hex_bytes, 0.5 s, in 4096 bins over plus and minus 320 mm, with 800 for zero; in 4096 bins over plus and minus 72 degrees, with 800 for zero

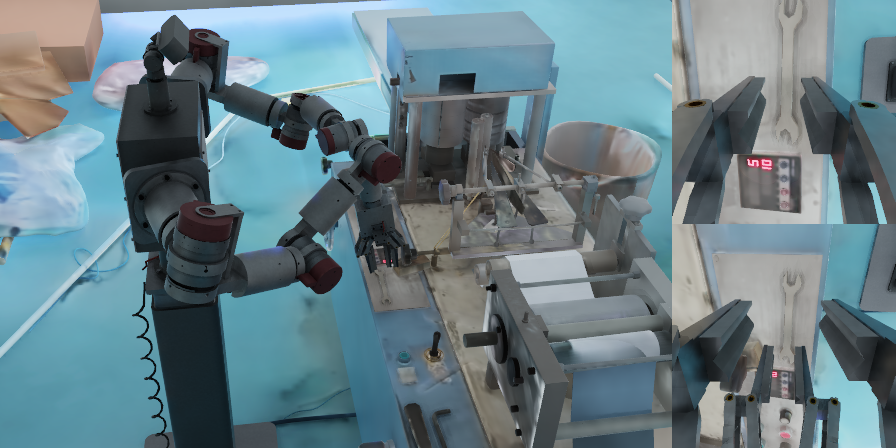R 114 1150 1505, 16 98 12, -97 18 -14, 47. L 115 1202 1582, 17 96 -20, -98 15 -12, 25. Camera 1267, 0 56 83, 100 0 0

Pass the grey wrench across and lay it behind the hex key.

8008008008008008006C07D97E788D71E8E67E4AF6
